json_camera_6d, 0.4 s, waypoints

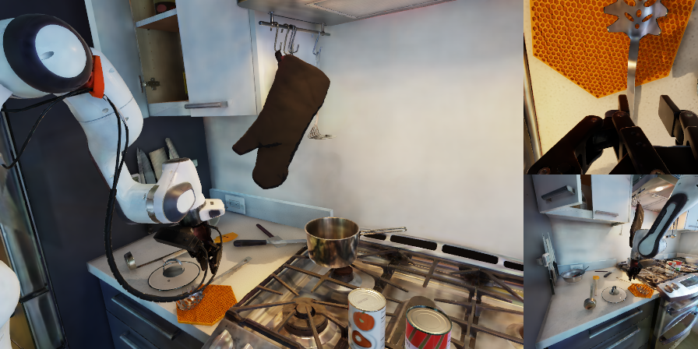R -156 276 935, 18 91 38, -83 -6 55, 35. Camera 568, -8 -96 -26
{"arm": {"position": [-0.156, 0.276, 0.935], "rotation": [-0.522, 0.417, -0.744, -0.833, -0.061, 0.550], "gripper": 0.035}}

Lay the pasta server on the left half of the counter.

{"arm": {"position": [-0.149, 0.272, 0.922], "rotation": [-0.523, 0.414, -0.745, -0.834, -0.072, 0.546], "gripper": 0.035}}
